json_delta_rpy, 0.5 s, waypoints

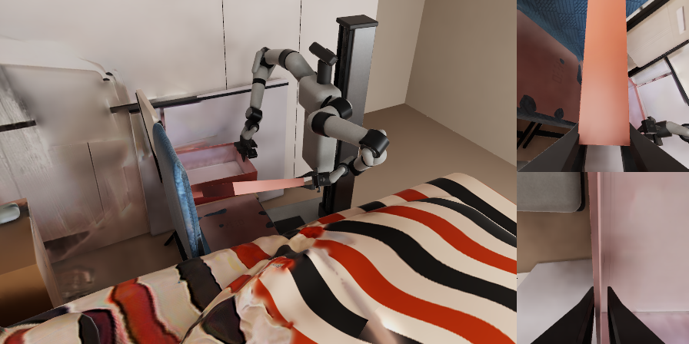R 252 -253 92, 4 -4 -100, 100 4 4, 12. L 162 173 219, 90 -40 -19, -8 -58 81, 29. Camera 832 1563 1320, -28 -78 -56, -94 34 0

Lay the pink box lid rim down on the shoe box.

{"right": {"position": {"x": -18.4, "y": -11.8, "z": 70.3}, "rotation": {"roll": -0.1, "pitch": 0.6, "yaw": 1.9}, "grip": 0.56}, "left": {"position": {"x": 57.5, "y": -4.1, "z": 38.2}, "rotation": {"roll": 17.7, "pitch": -17.7, "yaw": -16.0}, "grip": 0.00}}
